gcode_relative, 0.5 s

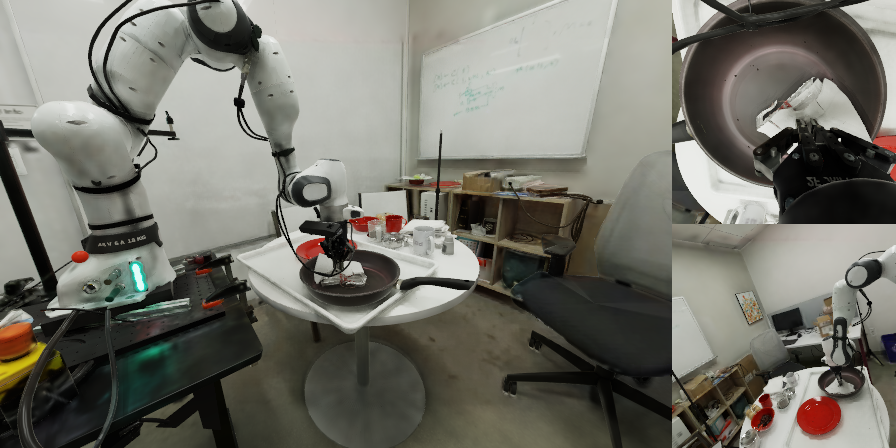R 506 -78 50, 1 -2 -100, -33 94 -2, 10. Camera 110 -711 415, 51 82 -28, 84 -54 -5

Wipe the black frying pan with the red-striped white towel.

G91 G1 X6.1 Y-29.6 Z0.3 A0.0 B0.0 C0.0 S0.0
